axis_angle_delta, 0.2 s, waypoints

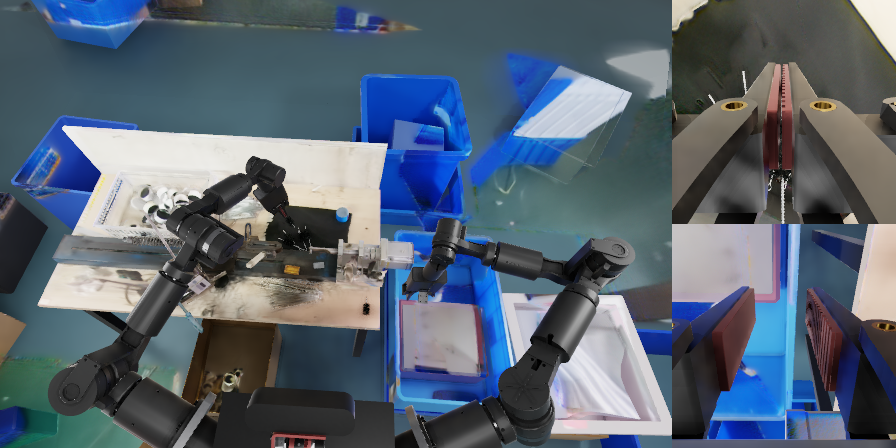R 395 -289 134, 11 0 -99, 0 100 0, 32. L 705 181 103, 19 -12 -97, 64 -74 22, 1. Camera -89 -45 1320, 53 2 -85, 6 -100 2

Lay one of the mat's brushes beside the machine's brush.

right position: 0.0 0.0 0.0; rotation: -0.55 -0.17 0.82 0.1
left position: -1.4 -2.1 5.6; rotation: -0.35 0.05 -0.94 1.6; gripper: 0.2
